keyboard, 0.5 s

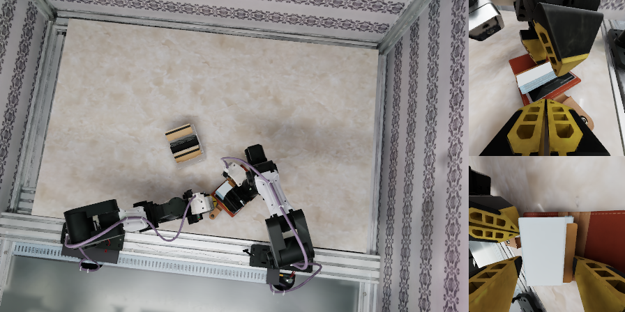R 1 1418 120, -47 85 -24, 60 51 62, 69. L -72 1422 105, 84 49 22, 26 0 -97, 0. Camera 1451, 0 98 18, 100 0 0

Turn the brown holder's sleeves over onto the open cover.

R> s1 x3 L> a2 r4 s2
